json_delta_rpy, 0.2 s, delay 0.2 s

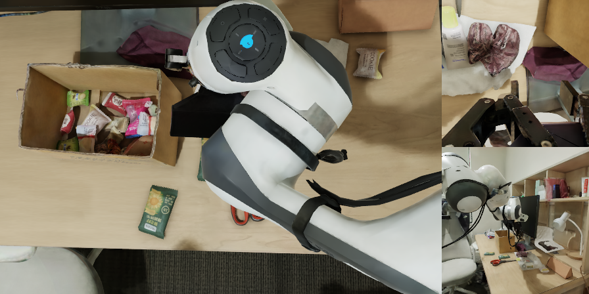R 740 218 167, 31 22 -93, 16 95 27, 51. Camera 469 132 868, 19 12 -97, -14 -98 -15

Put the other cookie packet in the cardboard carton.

{"arm": {"position": {"x": 1.3, "y": -27.8, "z": -10.8}, "rotation": {"roll": -0.6, "pitch": 1.0, "yaw": -0.8}}}
